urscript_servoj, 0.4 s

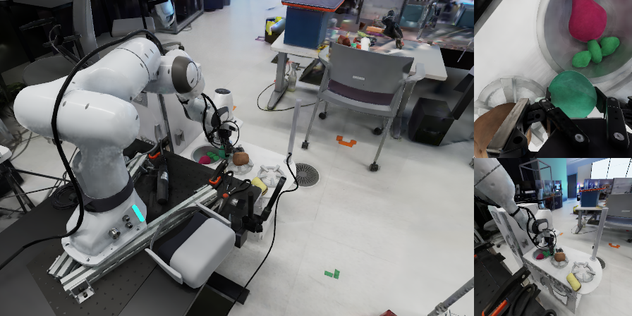R joints 15 86 -10 -66 18 151 39, 658 86 28, -1 0 -100, 64 76 0, 62. Camera -253 -527 984, 63 38 -67, 51 -86 0
servoj([0.2594, 1.5021, -0.1660, -1.1478, 0.3079, 2.6276, 0.6847])
rq_move(73)

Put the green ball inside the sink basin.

servoj([0.2788, 1.3326, -0.1703, -1.3446, 0.3138, 2.6556, 0.6668])
rq_move(190)
